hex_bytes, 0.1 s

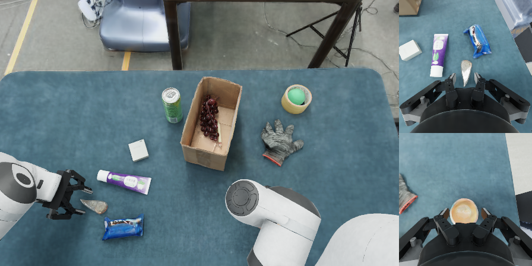R 216 830 90, 41 91 0, 0 0 -100, 85. L -339 825 130, 42 90 -10, -21 -1 -98, 50. Camera 871, 0 92 39, 100 0 0

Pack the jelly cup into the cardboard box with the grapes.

7FD7FE7FA80080080000086A7727C78167C87C1016
